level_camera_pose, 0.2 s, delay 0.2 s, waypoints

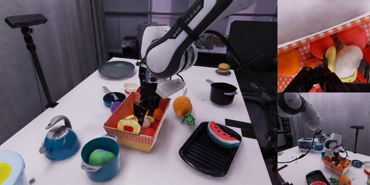R 26 448 561, -9 99 -11, -63 -14 -77, 55. Camera 511, 0 50 87, 100 0 0
R506612390491599489437486423055

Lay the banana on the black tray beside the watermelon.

R508609390491599489437486423015
